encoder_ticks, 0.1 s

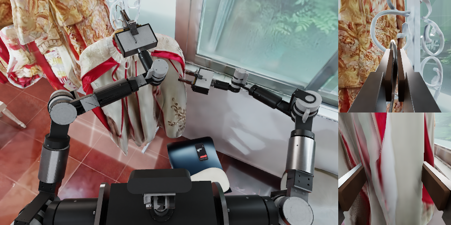R joints 9 69 -19 -63 31 -33 71, 698 -111 729, 33 94 0, 94 -33 0, 54. L joints -49 107 27 -56 143 -88 88, 675 144 1103, 81 42 40, 47 -89 0, 4. Camera -101 -18 1558, 56 -2 -83, -2 -100 1
2148,2833,1831,1333,2399,1677,2859,54,1492,3268,2360,1409,3673,1045,3054,4

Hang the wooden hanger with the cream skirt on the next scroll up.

2178,2853,1814,1384,2386,1647,2913,49,1497,3300,2362,1513,3661,1085,3111,0
